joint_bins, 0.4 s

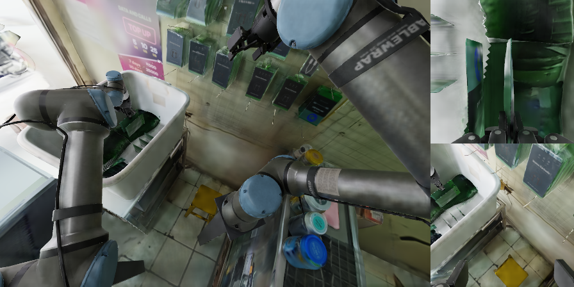R joints -72 -54 -110 -79 84 15, 370 -353 435, 48 3 -88, 2 -100 -2, 88. L joints -97 -167 -45 -58 89 219, 824 70 -201, -1 0 -100, 72 70 -1, 9. Camera -59 -40 663, 49 -36 -80, -37 -91 19

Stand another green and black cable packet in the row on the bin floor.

128 128 128 128 128 128 255 128 136 124 124 128 128 0
